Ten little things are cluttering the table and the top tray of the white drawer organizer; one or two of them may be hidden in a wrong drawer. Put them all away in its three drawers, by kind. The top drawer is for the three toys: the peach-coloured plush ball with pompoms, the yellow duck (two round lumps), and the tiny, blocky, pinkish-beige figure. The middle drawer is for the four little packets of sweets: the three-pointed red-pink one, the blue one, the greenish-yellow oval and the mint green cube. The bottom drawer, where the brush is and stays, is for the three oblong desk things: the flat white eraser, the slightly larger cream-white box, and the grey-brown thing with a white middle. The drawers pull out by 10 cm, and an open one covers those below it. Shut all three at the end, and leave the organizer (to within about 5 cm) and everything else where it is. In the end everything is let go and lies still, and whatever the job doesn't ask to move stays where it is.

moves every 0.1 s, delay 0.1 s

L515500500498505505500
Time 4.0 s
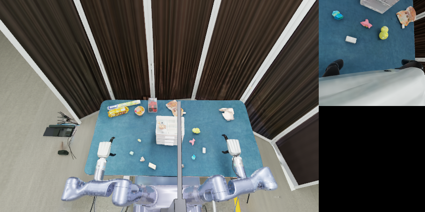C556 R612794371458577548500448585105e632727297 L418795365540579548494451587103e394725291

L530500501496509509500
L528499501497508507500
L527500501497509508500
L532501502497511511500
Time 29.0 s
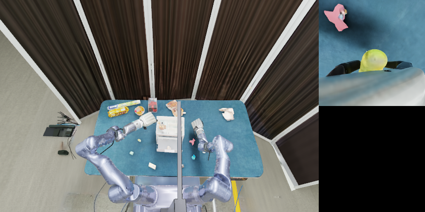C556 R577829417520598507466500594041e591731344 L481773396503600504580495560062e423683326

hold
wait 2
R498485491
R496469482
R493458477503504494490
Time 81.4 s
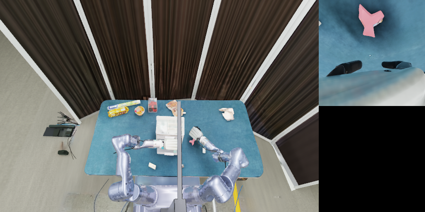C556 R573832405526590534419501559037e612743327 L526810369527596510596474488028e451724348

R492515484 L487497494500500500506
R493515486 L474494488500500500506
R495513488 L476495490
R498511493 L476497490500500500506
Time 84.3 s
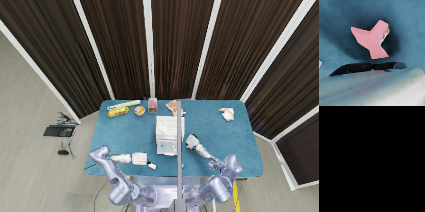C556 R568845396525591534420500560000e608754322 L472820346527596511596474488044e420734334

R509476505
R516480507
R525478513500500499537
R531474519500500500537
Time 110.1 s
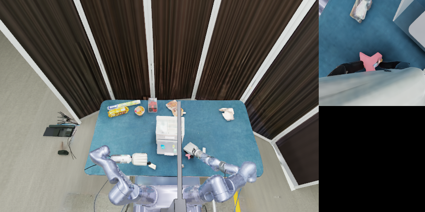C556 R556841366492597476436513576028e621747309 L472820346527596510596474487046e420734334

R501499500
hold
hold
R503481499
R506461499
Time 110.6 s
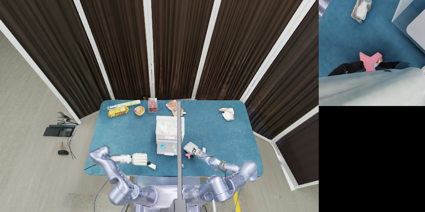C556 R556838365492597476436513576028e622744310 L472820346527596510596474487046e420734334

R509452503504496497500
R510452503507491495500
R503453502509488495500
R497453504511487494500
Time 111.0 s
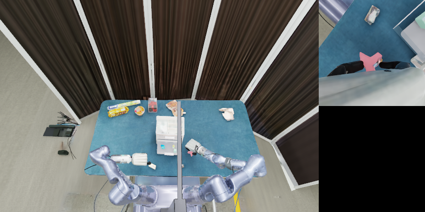C556 R558817366498599483429510569028e626725314 L472820346527596510596474487046e420734334

R483458505511486495500
R473462508511486495500
R467475507510488496500
R467487506509490497500
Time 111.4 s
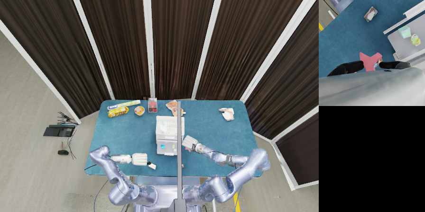C556 R550803368506600498418507557028e624715318 L472820346527596510596474487046e420734334

R469494503507491498500
R467498503507491499500
R466503504508491499500
R467504504507491499500
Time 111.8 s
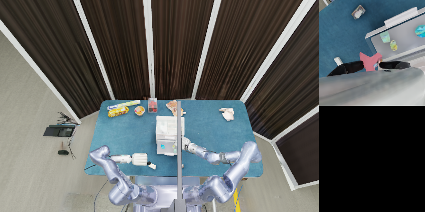C556 R537801370509599511411503546028e617717328 L472820346527596510596474487046e420734334

R467509503507491499500
R467513504508491499500
R469515501507491500500
R476517501507492500500
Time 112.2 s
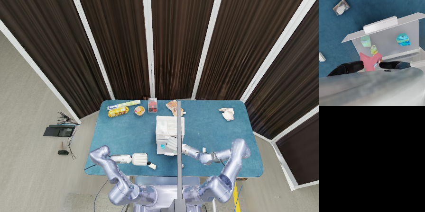C556 R523805372509597523406500535028e609726335 L472820346527596510596474487046e420734334

R481521500507493500500
R490523499506493500500
R497524498505494500500
R501521499504497500500
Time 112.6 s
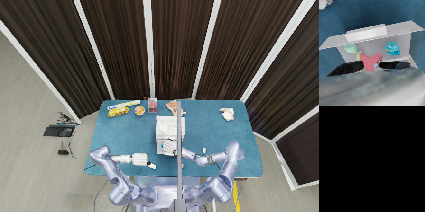C556 R517813373506594532403497525028e606737334 L472820346527596510596474487046e420734334

R499517498
R499508499500499500524
R500502499500499500524
R501500501500500500512
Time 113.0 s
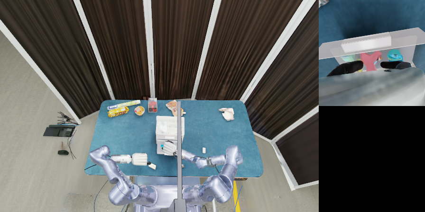C556 R517819372505594534403497522040e607743331 L472820346527596510596474487046e420734334

R501500501500500500505
hold
hold
hold
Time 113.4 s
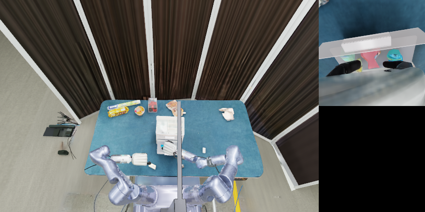C556 R517819372505594534403497522041e607743331 L472820346527596510596474487046e420734334

R501492500
R500483500
R499473501
R500468501
R500480501
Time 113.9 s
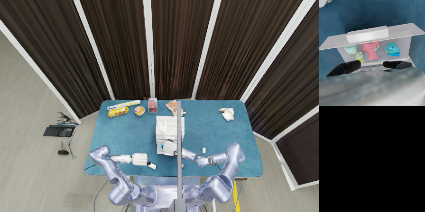C556 R517811372505594534402497522041e608737333 L472820346527596510596474487046e420734334

R500494501
hold
hold
hold
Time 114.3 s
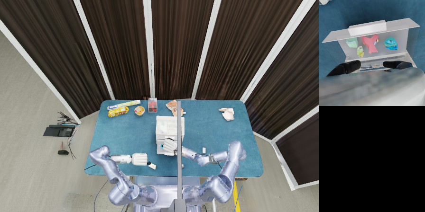C556 R517807372505594535403497522041e608733334 L472820346527596510596474487046e420734334

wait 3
R501499485501497499520
R502498470503494498520
R502499477502495499510
R501506483502496500517
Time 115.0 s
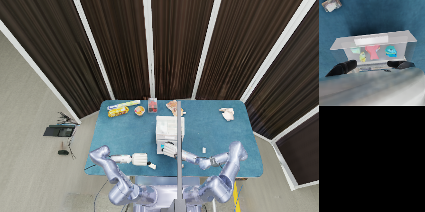C556 R517807364504593537401498516057e609734333 L472820346527596510596474487046e420734334

R500510481503495499517
R499510482501496499510
R498509491501497500515
R498511495502496499514
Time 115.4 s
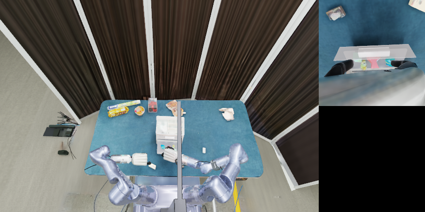C556 R517811358503592540401498510076e610737331 L472820346527596510596474487046e420734334

R499512494501496499508
R498510495501497500500
R499506498
R499504500
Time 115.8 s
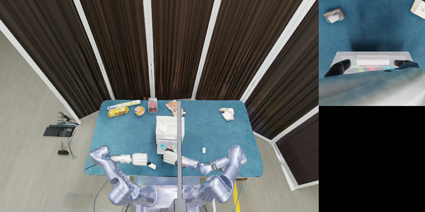C556 R516815356502591541400499506081e610740330 L472820346527596510596474487047e420734334

R500505502
R500507502501499500500
R499507502
R499507501501498499500
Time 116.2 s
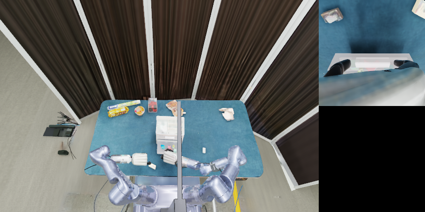C556 R516817357501591542400499505081e610741330 L472820346527596510596474487047e420734334

R499504501
hold
hold
hold
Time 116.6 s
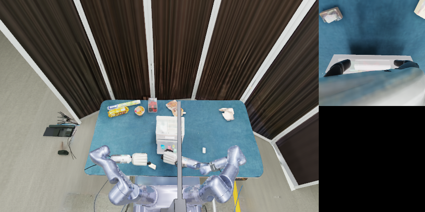C556 R516818358502591542400500504081e609742330 L472820346527596510596474487047e420734334

R499499509507500500500
R500499518515500500500
R501500524517500500500
R501500527517500500500
R501499530518500500500
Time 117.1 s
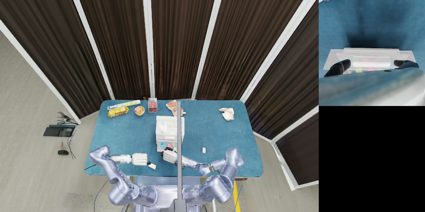C556 R516818366502580560400500503081e608746329 L472820346527596510596474487047e420734334

R501500527517500500500
R500499516510500500500
R499499512508500500500
R499499515510500500500
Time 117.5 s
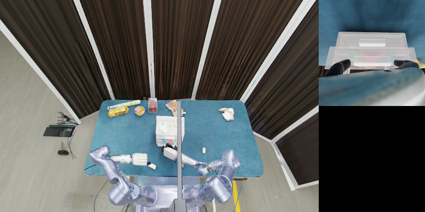C556 R517818375503567574400500503081e604751328 L472820346527596510596474487047e420734334

R500500514509500500500
R499499511507500500500
R499499506504500500500
R499499505
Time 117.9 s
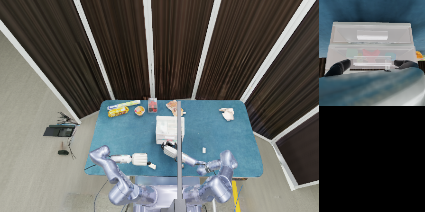C556 R517818381503558581400500504081e601754328 L472820346527596510596474487047e420734334

R500499507
R500499508
R500499508
R500499508
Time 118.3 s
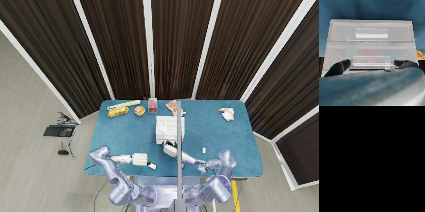C556 R517818383503558581400500504081e600754329 L472820346527596510596474487047e420734334

R500499506
R500499503
R500499502
R500499502
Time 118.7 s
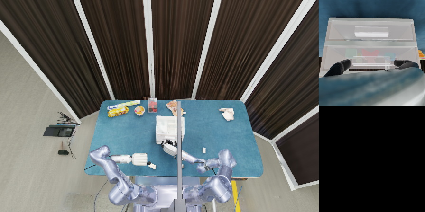C556 R517818385503558582400500503081e600754329 L472820346527596510596474487047e420734334

R500499502
R500499501
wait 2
R500500493
R500501484
R500515482
R501525486
R500518491
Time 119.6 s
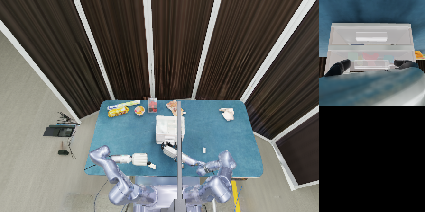C556 R517822380503557582400500504081e599757327 L472820346527596510596474487047e420734334

R498514494500499500508
R499516496500500500508
R499517494499500500505
R499513495
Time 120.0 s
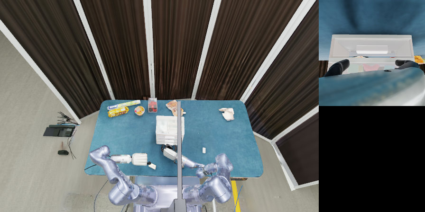C556 R517828379503557582400499504086e596762325 L472820346527596510596474487047e420734334

R500511496
R500510496
R499509496
R499508497
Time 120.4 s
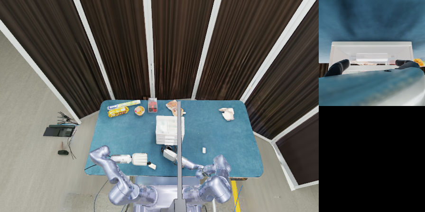C556 R517831378503557582400499504086e594764324 L472820346527596510596474487047e420734334

R499508496
R500508496
R500505497
R500503498
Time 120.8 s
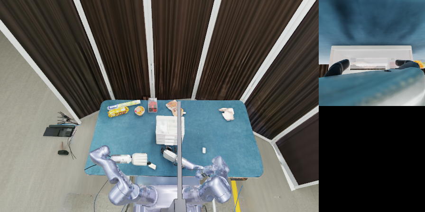C556 R517833378503557582400499504086e592766323 L472820346527596510596474487047e420734334

R500502498
R500502497
R499501497
R500501497
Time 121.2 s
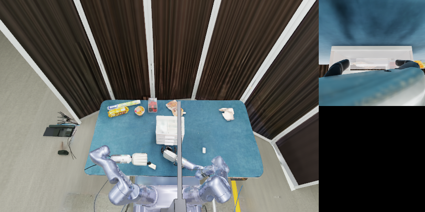C556 R517834378503557582400499504086e592766323 L472820346527596510596474487047e420734334

R500501499
hold
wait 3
R501501508501499499500
R501501517
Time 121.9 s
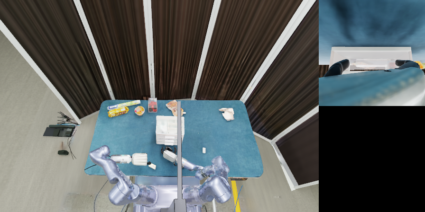C556 R517834378503558582400500504086e592766323 L472820346527596510596474487047e420734334

R500499517
R498498512
R498498506500499500463
R498498502500499500463
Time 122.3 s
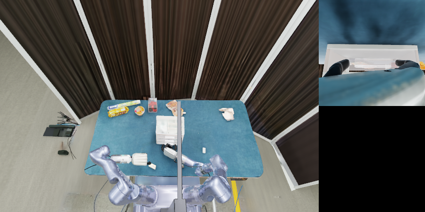C556 R517834384503557582400500503068e590765325 L472820346527596510596474487047e420734334

R499499501500500500488
R499499501501500500488
R499499501501500500488
R499499488493500501490
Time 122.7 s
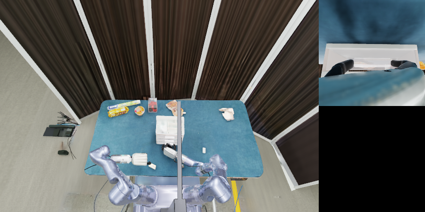C556 R517834384503558582400500503069e590764326 L472820346527596510596474487047e420734334

R499499475485500501490
R500499470482500501490
R501499472483500500490
R501500485490501500490
